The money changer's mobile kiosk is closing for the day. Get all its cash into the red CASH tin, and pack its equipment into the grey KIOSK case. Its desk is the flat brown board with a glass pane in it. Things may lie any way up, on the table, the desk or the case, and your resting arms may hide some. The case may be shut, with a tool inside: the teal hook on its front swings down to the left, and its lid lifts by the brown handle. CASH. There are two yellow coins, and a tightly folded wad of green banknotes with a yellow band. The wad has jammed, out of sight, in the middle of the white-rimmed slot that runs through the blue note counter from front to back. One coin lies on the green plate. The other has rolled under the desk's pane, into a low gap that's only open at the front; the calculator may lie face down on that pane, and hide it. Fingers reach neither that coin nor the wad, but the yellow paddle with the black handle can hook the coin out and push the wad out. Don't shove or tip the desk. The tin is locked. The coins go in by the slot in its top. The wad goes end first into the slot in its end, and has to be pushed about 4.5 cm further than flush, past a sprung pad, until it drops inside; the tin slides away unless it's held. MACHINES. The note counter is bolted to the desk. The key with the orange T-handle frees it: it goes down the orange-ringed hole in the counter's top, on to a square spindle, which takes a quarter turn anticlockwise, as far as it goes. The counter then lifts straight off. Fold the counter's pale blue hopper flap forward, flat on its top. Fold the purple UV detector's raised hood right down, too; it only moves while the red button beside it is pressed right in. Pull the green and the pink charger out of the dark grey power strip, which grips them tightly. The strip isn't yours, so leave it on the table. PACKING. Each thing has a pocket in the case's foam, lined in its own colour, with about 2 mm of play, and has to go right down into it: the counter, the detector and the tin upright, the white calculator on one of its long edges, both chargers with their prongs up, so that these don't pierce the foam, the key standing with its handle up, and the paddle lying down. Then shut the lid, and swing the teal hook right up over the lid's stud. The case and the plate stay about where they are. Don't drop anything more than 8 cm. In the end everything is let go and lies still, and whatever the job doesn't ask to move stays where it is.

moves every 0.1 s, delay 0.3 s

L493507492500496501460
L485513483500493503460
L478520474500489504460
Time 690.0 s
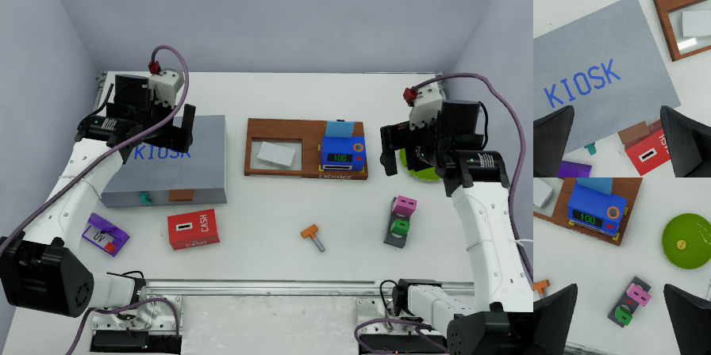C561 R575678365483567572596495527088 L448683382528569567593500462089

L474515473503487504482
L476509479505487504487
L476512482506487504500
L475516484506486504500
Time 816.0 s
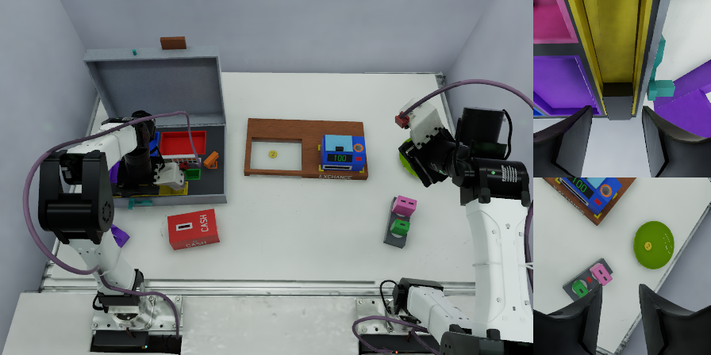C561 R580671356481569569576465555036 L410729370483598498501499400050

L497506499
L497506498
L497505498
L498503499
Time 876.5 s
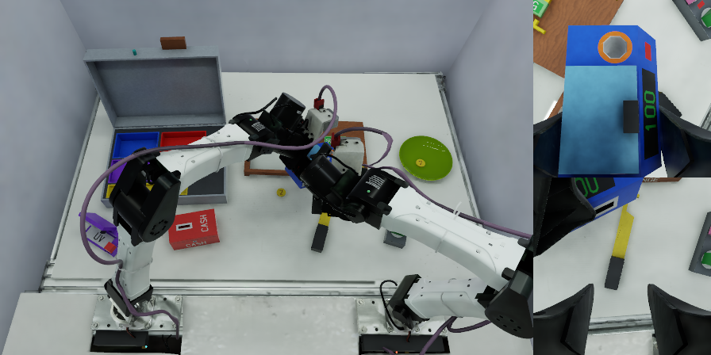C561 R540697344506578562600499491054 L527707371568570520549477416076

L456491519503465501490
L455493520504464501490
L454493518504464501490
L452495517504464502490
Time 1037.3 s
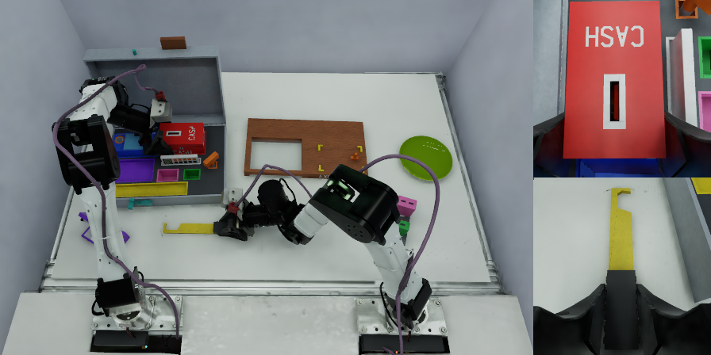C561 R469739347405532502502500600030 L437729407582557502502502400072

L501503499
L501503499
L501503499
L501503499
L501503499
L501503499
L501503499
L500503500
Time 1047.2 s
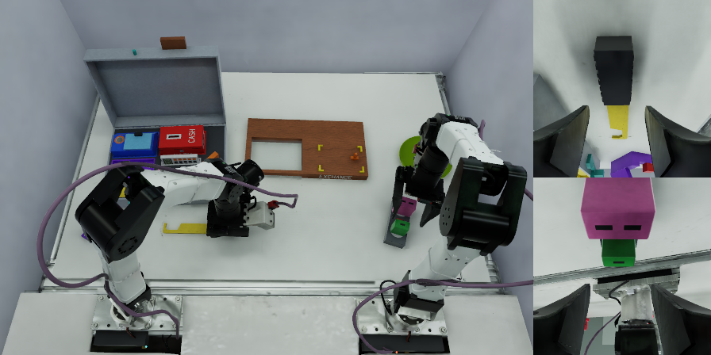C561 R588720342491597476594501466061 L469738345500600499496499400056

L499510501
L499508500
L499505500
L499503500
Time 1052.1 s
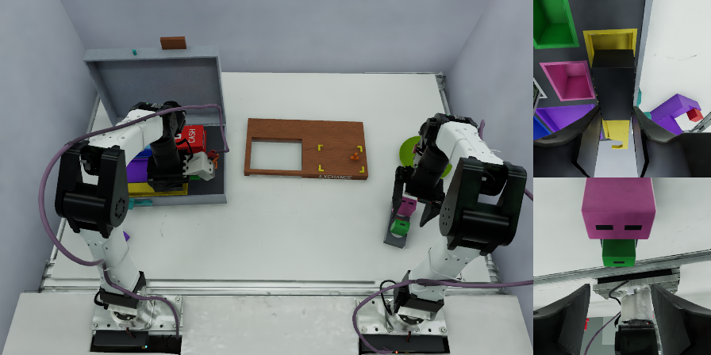C561 R588720342491597476594501466061 L432727369498599489504489401030

L501498501
L501498501
L501498501
L501498500
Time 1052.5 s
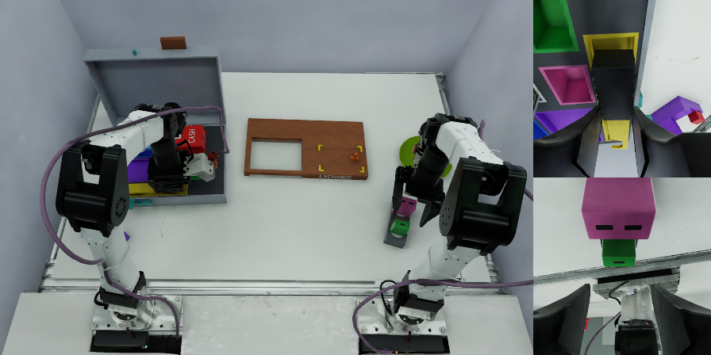C561 R588720342491597476594501466061 L432727370498599490503490401030

hold
hold
hold
hold
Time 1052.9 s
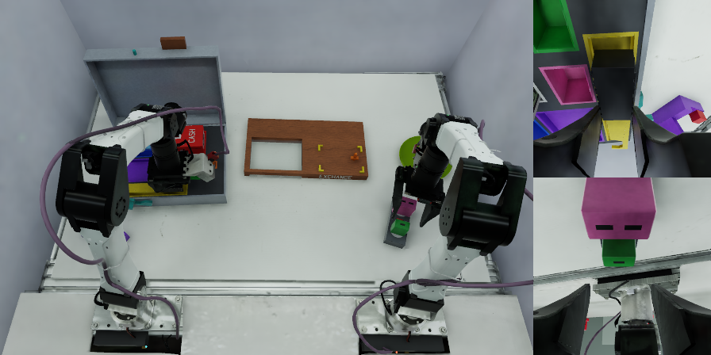C561 R588720342491597476594501466061 L432727370498599489503489401030

hold
hold
hold
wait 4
L500502501
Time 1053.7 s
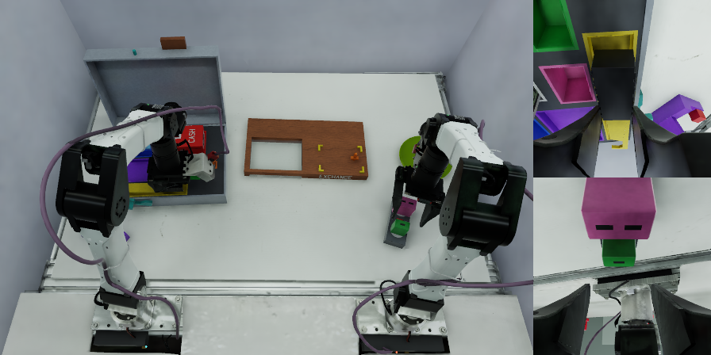C561 R588720342491597476594501466061 L432727370497599489503489401030

L500505502
L501507502
L501508502
L501509503
L501509503
L501509503
L500508502
L501507502
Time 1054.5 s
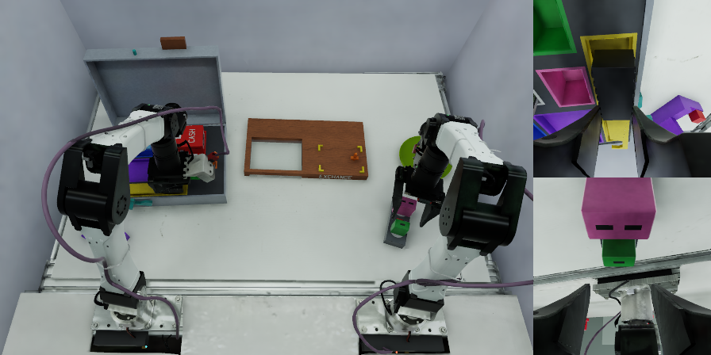C561 R588720342491597476594501466061 L432728370497599488503488401030

L501507501
L503507502
L504506504
L505505506
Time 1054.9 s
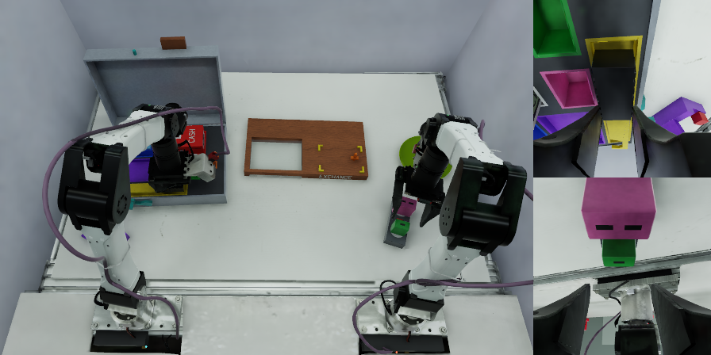C561 R588720342491597476594501466061 L432729370497599489503489401030

L506504507
L506503507
L505503506
L504505505503499500490
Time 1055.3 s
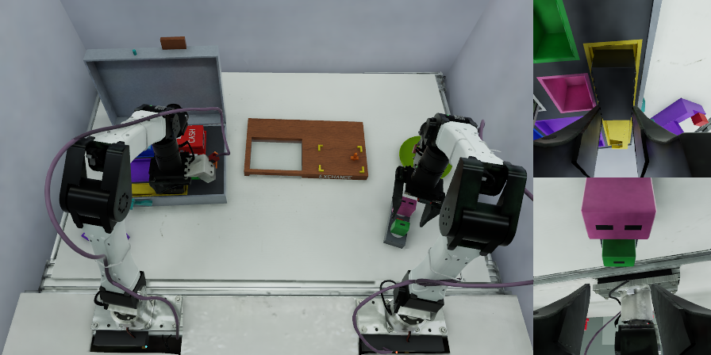C561 R588720342491597476594501466061 L432730371497599488502488401030

L503507504504499500490
L501508503508499499490
L500510500512499498490
L500508499513499497490
L500504501511499498490
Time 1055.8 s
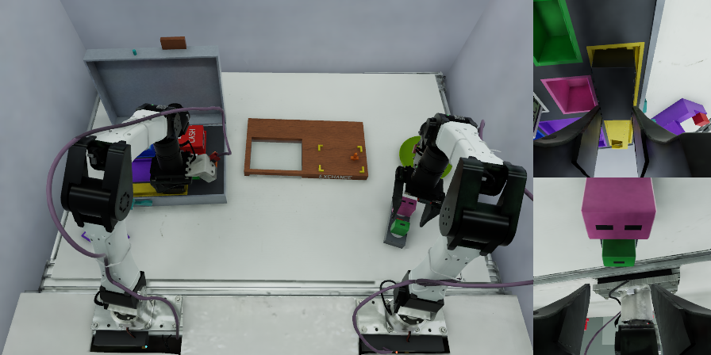C561 R588720342491597476594501466061 L432730370497599488502488401030

L499503502506499499490
L500503502504499499490
L499503501503499499490
L500503500503499499490
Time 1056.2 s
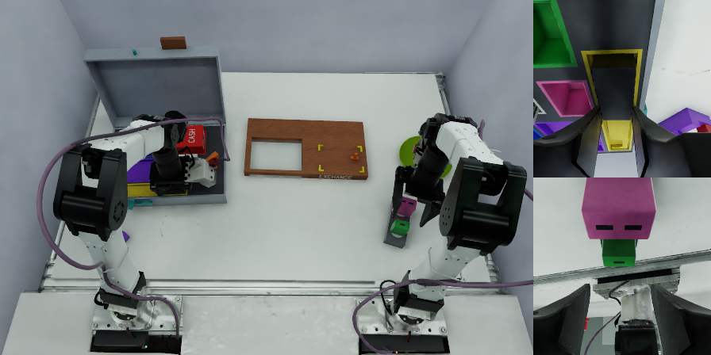C561 R588720342491597476594501466061 L432732370498600496502496400030

L500503500503499499490
L500503500
L500502500
L500502500
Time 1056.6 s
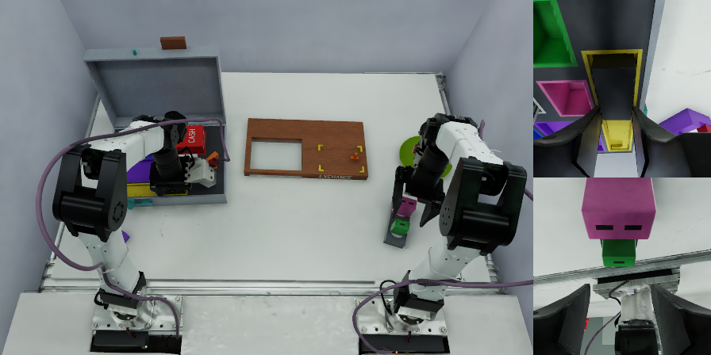C561 R588720342491597476594501466061 L432732370499600498502498400030

L500502500
L500502500
L500502500
L500502500
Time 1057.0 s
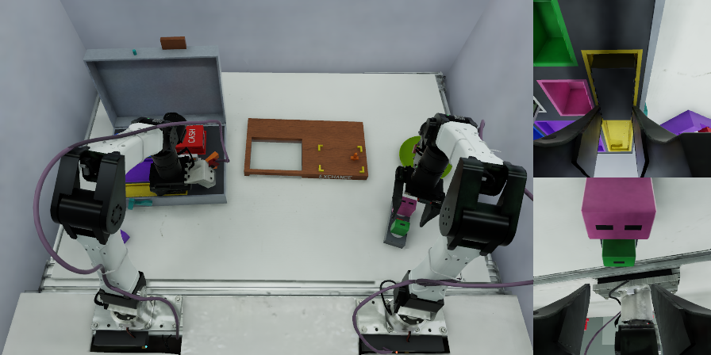C561 R588720342491597476594501466061 L432732370499600499502499400030

L500502500
L500502500
L500502500
L500502500
L500502500500500500527
L500502500500499500527
L500502499499499500523
L501503491495500499500
L501504490495500499500
L501503490495500499500
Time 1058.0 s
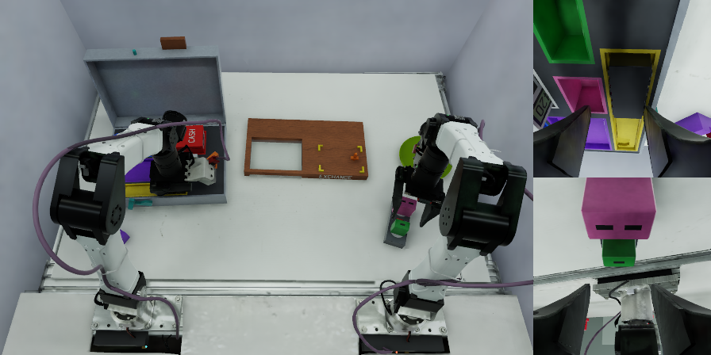C561 R588720342491597476594501466061 L432731373499600504502504400055

L501503490495500499500
L501501490495500499500
L501498490495500499500
L501489490495500499500
L501480492496500500500
L510471491497500497500
L519463490497500495500
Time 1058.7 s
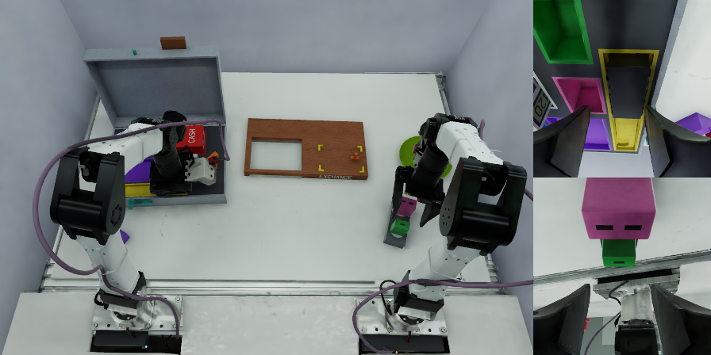C561 R588720342491597476594501466061 L432732372499600503502503400055

L533464495502500492460
L544466502508500489460
L551472498508499487460
L553478497507499486483
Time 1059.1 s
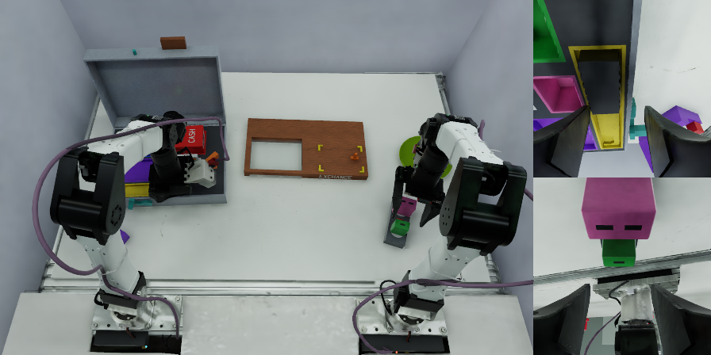C561 R588720342491597476594501466061 L435728367501600494503494400045

L552481498508498486489
L553482499508497485500
L540483504509498488500
L542482508510497487500
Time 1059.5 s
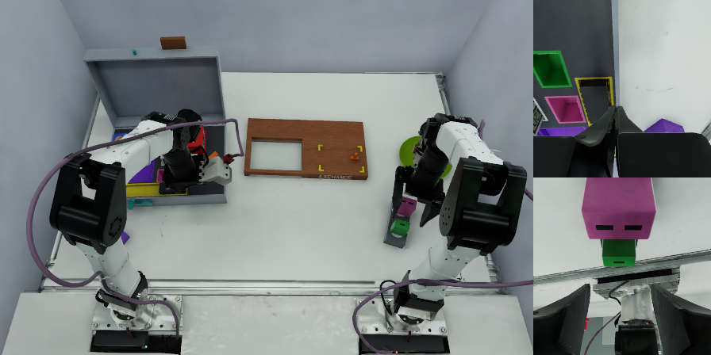C561 R588720342491597476594501466061 L449724363512599494503494400000

L544482509511497486500
L553482507512498484500
L544482509512499486500
L546481510512498485500
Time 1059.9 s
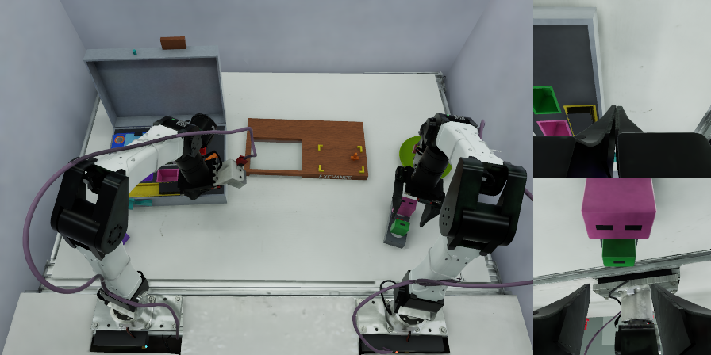C561 R588720342491597476594501466061 L459724359520598493505492400000

L548480511512498484500
L555480509512498482500
L547479510511499485500
L548478511512498484500
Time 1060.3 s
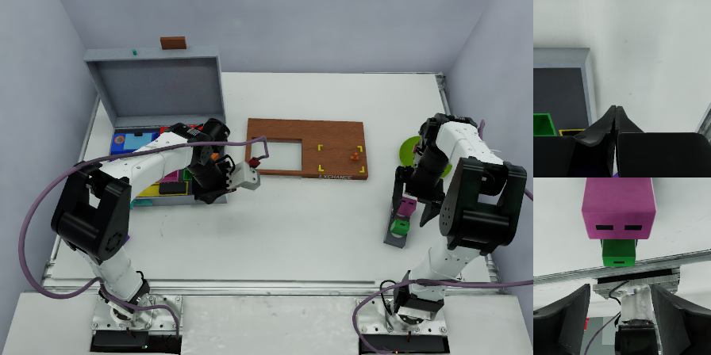C561 R588720342491597476594501466061 L469724356529596495506492400000

L551477511512498483500
L559476508512498481500
L550476510512499483500
L551475511512498482500
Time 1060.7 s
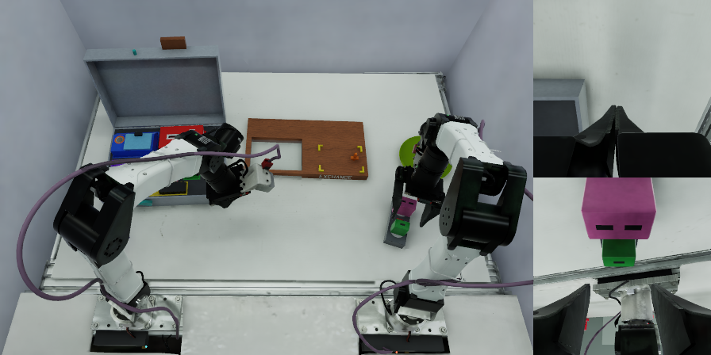C561 R588720342491597476594501466061 L480723353537593496507493401000

L553475511512497481500
L561474508512498479500
L552474509512499482500
L553474510512498481500
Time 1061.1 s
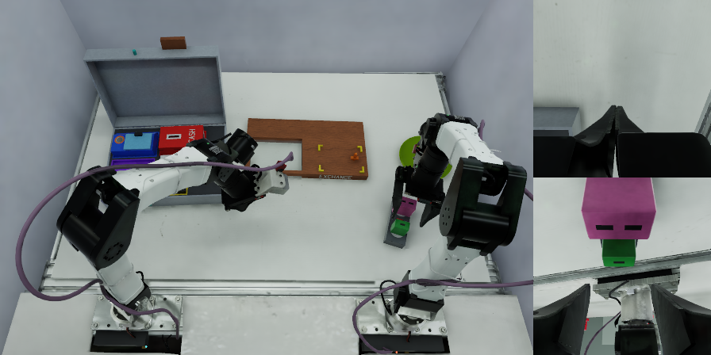C561 R588720342491597476594501466061 L490723350545589498509493401000

L555476510511498480500
L562478507511498479500
L553478509511499481500
L555481509510498481500
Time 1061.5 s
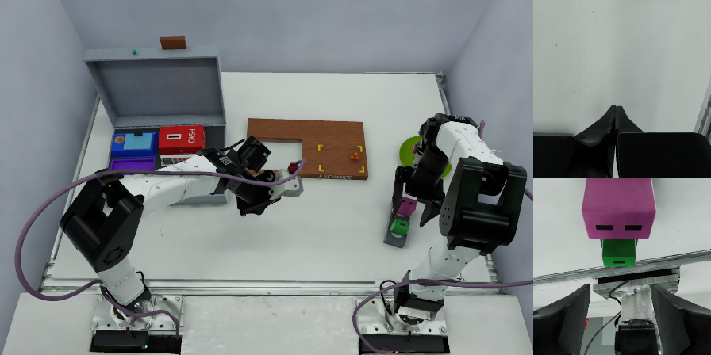C561 R588720342491597476594501466061 L501722348554584501510495401000

L556482509510497480500
L564482507510498479500
L554480508510498481500
L555477510511497480500
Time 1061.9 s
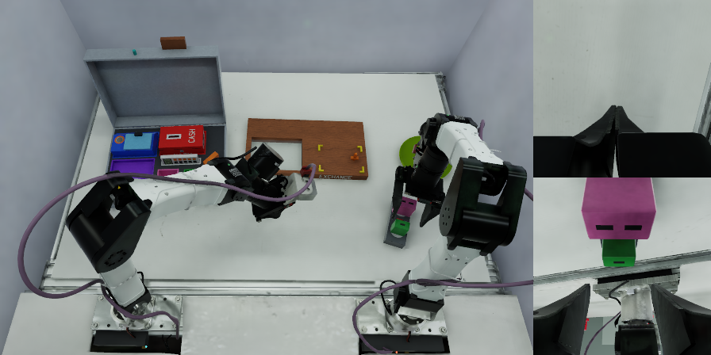C561 R588720342491597476594501466061 L512723345562578503510495401000

L558475511511496479500
L565476508512496478500
L554477509511497481500
L556473511512496480500
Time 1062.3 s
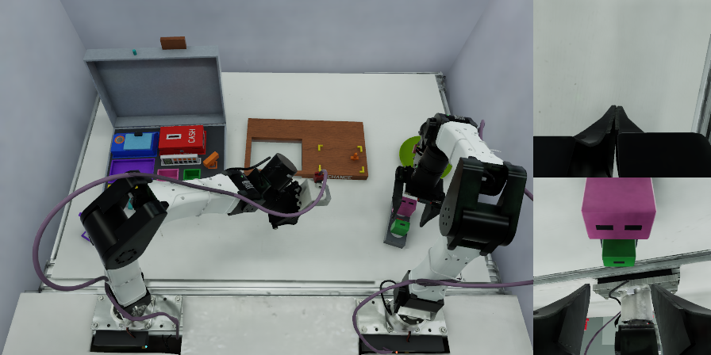C561 R588720342491597476594501466061 L523725342569572503510494401000

L559468513512495477500
L567469511513495476500
L559467510512496478500
L562461512512495476500
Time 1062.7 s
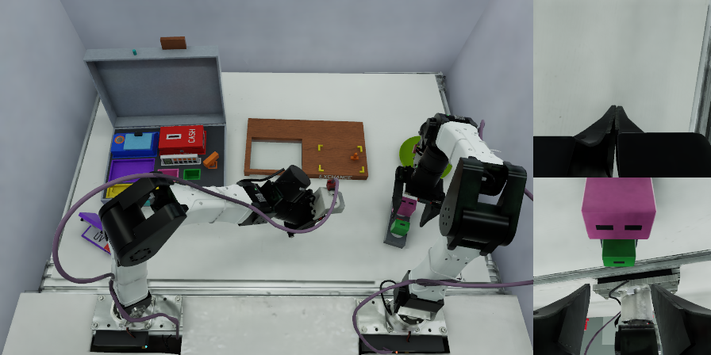C561 R588720342491597476594501466061 L533728339574567504511494401000

L566456514513494474500
L559454516512495476500
L562457510512495476500
L548456512511496479500
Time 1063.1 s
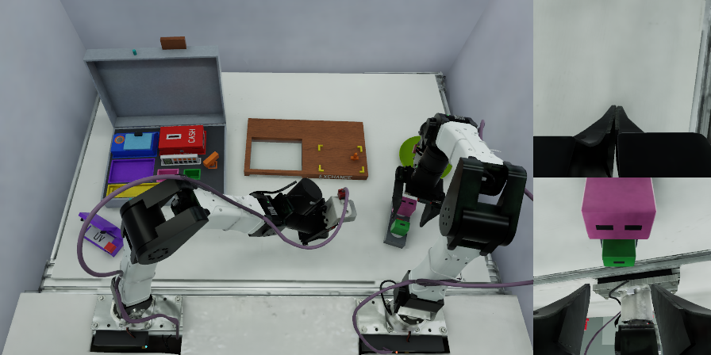C561 R588720342491597476594501466061 L543731336579561506512494401000

L556455512511495476500
L562456508511495475500
L570457506511495473500
L559456506510495475500
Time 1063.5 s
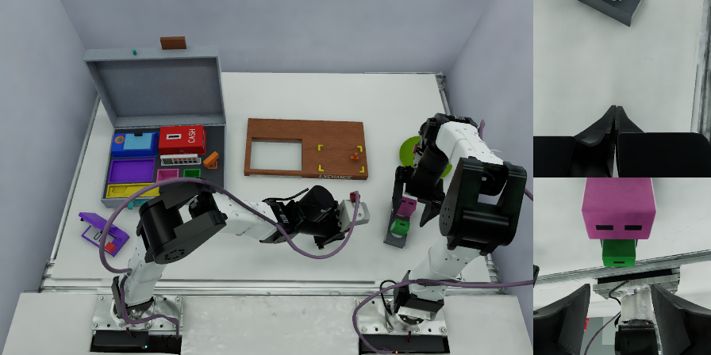C561 R588720342491597476594501466061 L552732335583555507512495401000

L544453509510495478500
L545451511510494477500
L553452511510494476500
L559456507509495475500
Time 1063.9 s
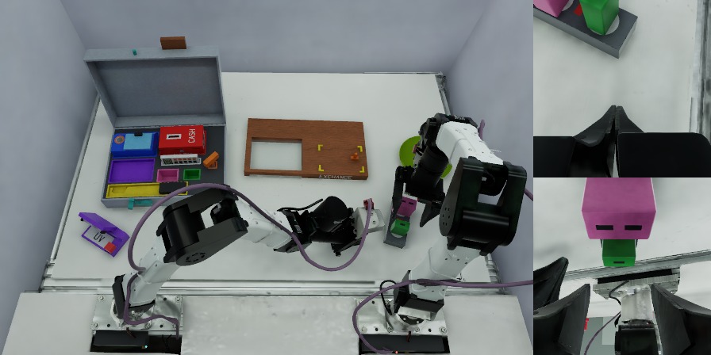C561 R588720342491597476594501466061 L563735332588548508512495401000

L548458505508496478500
L540460508508496480500
L536459512508496481500
L537459514508496482500
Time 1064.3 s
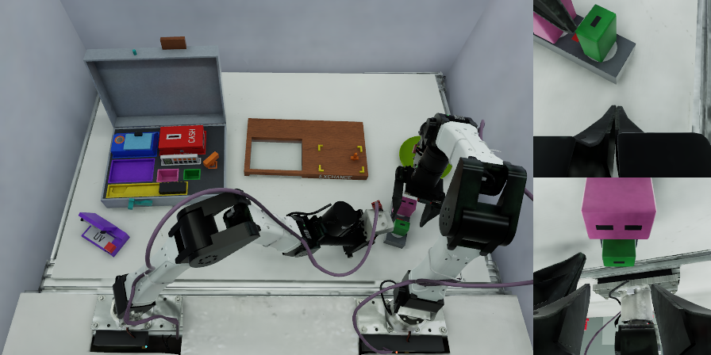C561 R588720342491597476594501466061 L572736331591541510513496401000

L534461512508496483500
L530459510508496484500
L528458509507496484500
L528458508507496484500
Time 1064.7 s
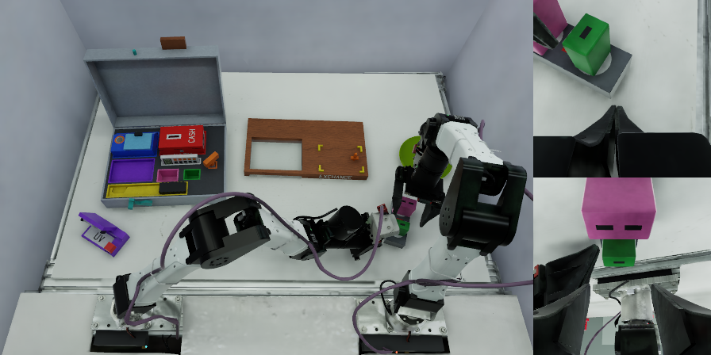C561 R588720342491597476594501466061 L576739332592539511513496401000

L529459509507497484500
L529461509508497484500
L529461509507497484500
L527459508507497484500
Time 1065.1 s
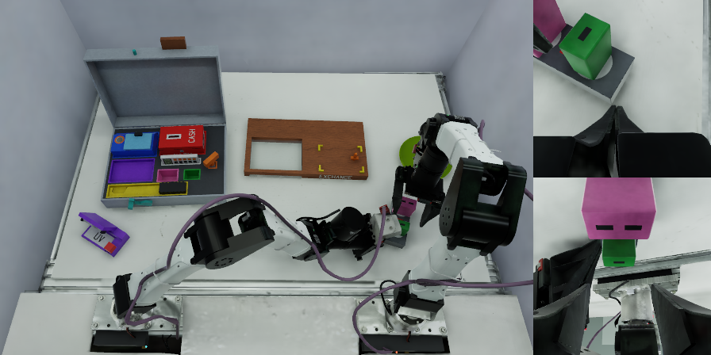C561 R588720342491597476594501466061 L578740332592538511514496401000

L524459507507497485500
L522459508507497486500
L521459508507497486500
L521459508507496486500
